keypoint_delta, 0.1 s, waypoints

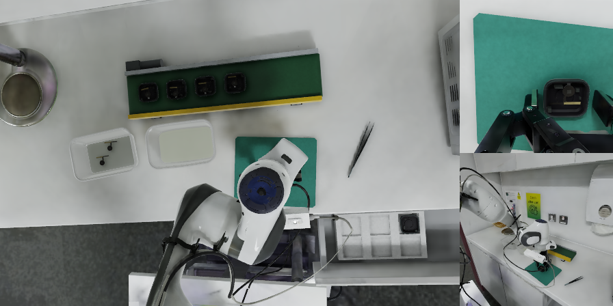R -49 899 -64, 0 100 0, -100 0 -9, 65. Camera 917, -17 99 -1, 99 17 0

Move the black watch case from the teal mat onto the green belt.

R500500500496500499504500501
